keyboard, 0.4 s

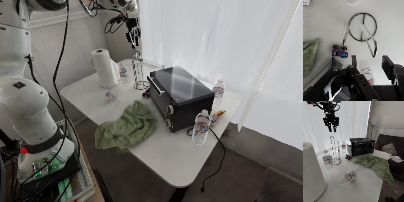R -128 314 985, 1 100 -2, 43 1 90, 46. Camera 635, -4 62 78, 100 7 0

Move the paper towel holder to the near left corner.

> x1
